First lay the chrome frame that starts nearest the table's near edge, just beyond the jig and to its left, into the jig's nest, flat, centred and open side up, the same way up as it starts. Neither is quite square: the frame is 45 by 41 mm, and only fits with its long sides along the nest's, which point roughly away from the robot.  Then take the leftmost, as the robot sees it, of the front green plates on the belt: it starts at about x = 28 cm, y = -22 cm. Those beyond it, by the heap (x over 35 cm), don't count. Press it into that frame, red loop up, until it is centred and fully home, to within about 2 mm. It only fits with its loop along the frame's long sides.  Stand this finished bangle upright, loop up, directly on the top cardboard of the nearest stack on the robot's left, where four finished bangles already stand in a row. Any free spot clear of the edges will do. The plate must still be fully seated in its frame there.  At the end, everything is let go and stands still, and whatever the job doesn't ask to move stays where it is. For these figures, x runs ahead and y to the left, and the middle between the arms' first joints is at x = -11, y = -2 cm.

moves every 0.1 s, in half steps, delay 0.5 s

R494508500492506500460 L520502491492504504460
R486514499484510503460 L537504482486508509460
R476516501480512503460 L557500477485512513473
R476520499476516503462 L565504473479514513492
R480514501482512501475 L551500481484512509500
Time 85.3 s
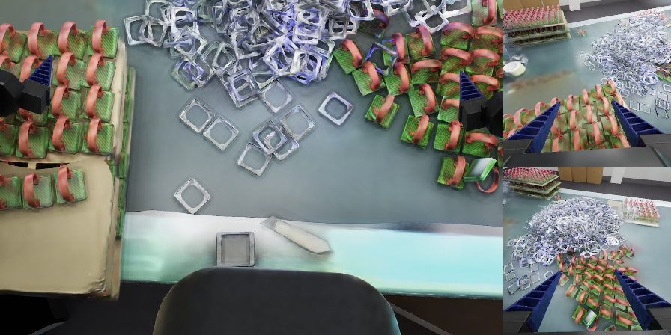C581 R582727327483560578597498522097e605697214 L422728334524560576595502468096e406713224

R480516503484510501490 L547500484487510511500
R474524499480514503500 L557506473483510513500
R474522499482512503500 L561500477487512511500
R474522501480512503500 L559502477485512511500e483468555
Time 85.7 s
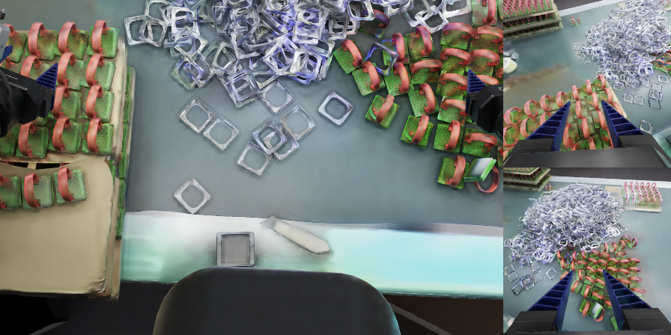C581 R578731326490571569599503512039e604698222 L433729328525571566592504461063e405712230

R474526499478516503500 L561504473483512513500e481460565
R474520501482512503500 L553504475485512513500
R476522499480512503500 L557508473483512511500
R474524499478516503500e487482555 L560514469481512511500e515470563
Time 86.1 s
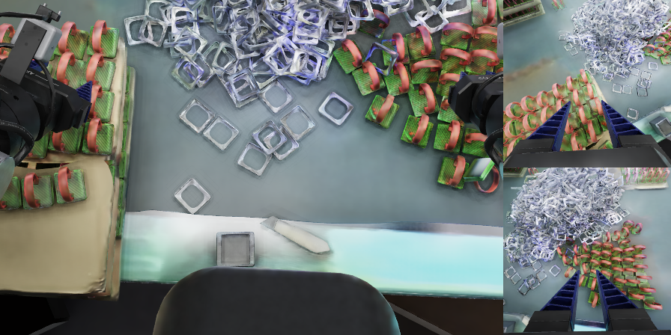C581 R574736325494580559600506501033e602699232 L445730323523580555589505454063e405708241

R474522501480512503500e494476548 L555512471483510511500e507464556
R480522499480512501500 L540522468485510513500
R478526499478516501500 L544532462483512513500
R476524499480512503500 L538532464483510511500e510468542
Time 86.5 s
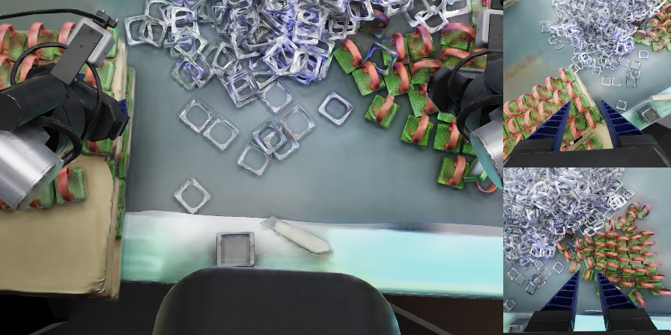C581 R570740325498587548599507491033e598698241 L455732318520588544585507448063e405704251

R478522499480512503500e490472543 L528536465483510511500e512476533
R476526497478516503500e488466547 L524544461481512513500
R486522501482514499500 L522542463483510511500
R482526499480514501500 L518544461483510511500e517488521
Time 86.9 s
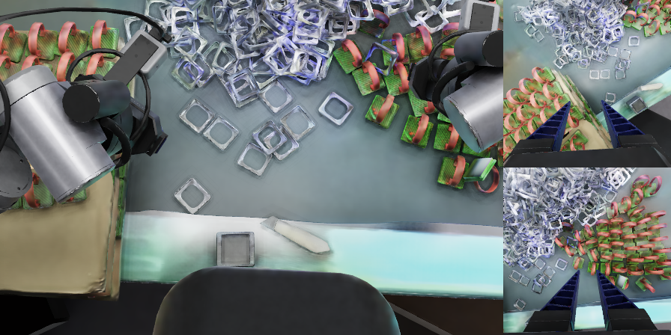C581 R564745324500594534598507479033e595695251 L466736311516594530580505440063e408699261

R478530497476514503500 L516552457481510513500e515486523
R480526497478514503500e478472537 L510548463483510513500
R484528499484512503500e486472531 L512550465486508509500
R494528502488508499500 L512554469488506507500e512496509
